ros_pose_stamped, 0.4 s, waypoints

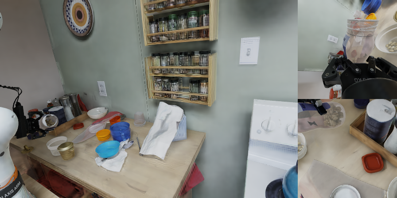R 335 274 131, 95 -14 -29, -32 -35 -88, 72. Camera -97 -643 516, 80 50 -34, 50 -86 -10
pose: {position: {x: 0.3352, y: 0.2740, z: 0.1307}, orientation: {x: -0.635, y: 0.491, z: -0.521, w: 0.290}}
gripper: {position: 0.0718}

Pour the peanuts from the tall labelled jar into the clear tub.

pose: {position: {x: 0.3303, y: 0.2729, z: 0.1349}, orientation: {x: -0.618, y: 0.499, z: -0.521, w: 0.312}}
gripper: {position: 0.0502}
